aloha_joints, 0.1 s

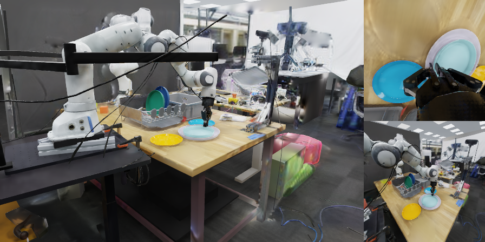R joints -8 68 14 -64 -24 117 -108, 697 -11 34, -20 -14 -97, -84 -49 24, 16. Camera -220 -1120 476, 53 80 -28, 83 -56 0
[-0.132, 1.185, 0.250, -1.120, -0.412, 2.046, -1.881, 0.19]

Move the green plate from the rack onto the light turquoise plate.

[-0.140, 0.996, 0.266, -1.323, -0.411, 2.089, -1.820, 0.19]
